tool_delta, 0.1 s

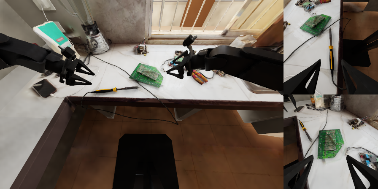R 150 275 327, -71 57 41, 50 0 86, 88. L -246 280 257, 71 70 6, 7 2 -100, 55. Base. Camera 402, -1 86 51, 100 1 0

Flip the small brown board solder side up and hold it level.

R500499499500500500501 L500500499500500500501 B500500500
